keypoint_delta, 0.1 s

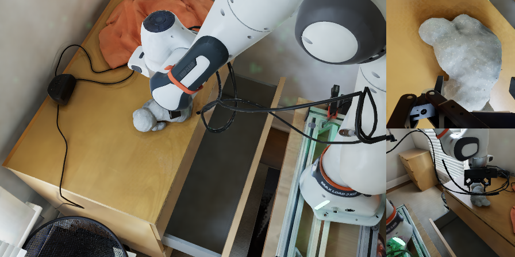R -72 936 564, 1 100 0, 37 0 -93, 85. Camera 1001, 0 89 46, 100 0 0

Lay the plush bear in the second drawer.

R492523501505500497497501503
